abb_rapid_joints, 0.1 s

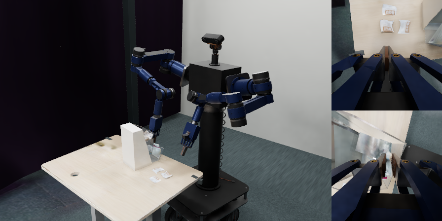R joints 2 80 -85 -93 -81 -19, 388 -94 93, 9 -13 -99, -94 -33 -4, 10. L joints 2 67 -111 123 -82 68, 342 148 103, 46 2 -89, 4 -100 0, 0. Torso joints 30. Base. Camera 1347 1293 923, -57 -75 -34, -79 61 0
T_ROB_R: MoveAbsJ [1.6,80.2,-84.5,-93.5,-80.6,-19.0], vmax, fine, tool0;
T_ROB_R: g_MoveTo 10.2;
T_ROB_L: MoveAbsJ [2.2,67.5,-111.3,122.9,-82.1,68.1], vmax, fine, tool0;
T_ROB_L: g_MoveTo 0.0;
Set_torso [30.0];
Set_base [0.0,0.0,0.0];

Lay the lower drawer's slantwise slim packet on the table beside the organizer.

T_ROB_R: MoveAbsJ [3.9,77.4,-89.9,-93.3,-80.2,-15.3], vmax, fine, tool0;
T_ROB_R: g_MoveTo 6.9;
